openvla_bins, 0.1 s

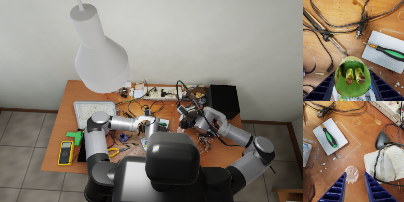R 198 130 1172, -30 9 95, 74 -60 30, 35. L -22 173 1202, -10 8 99, 99 -12 11, 62. Camera 1246, 0 -44 -90

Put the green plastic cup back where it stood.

128 128 128 128 128 128 89 126 122 125 128 128 128 128
